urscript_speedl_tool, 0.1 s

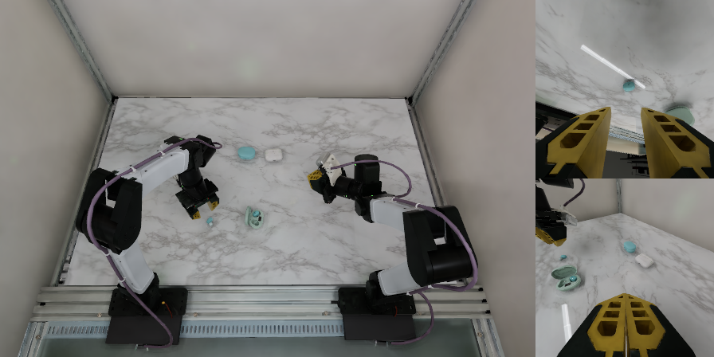R 137 847 496, -76 41 50, 55 1 83, 0. L -172 891 404, 12 97 -22, 81 3 59, 37. Camera 956, 1 86 50, 100 -1 0

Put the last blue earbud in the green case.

speedl(in_tool([0.000, 0.000, 0.000, 0.00, 0.00, 0.00]), a=5) # right
rq_move(255) # right
speedl(in_tool([0.011, -0.010, 0.007, -0.03, -0.03, -0.26]), a=5) # left
rq_move(154) # left
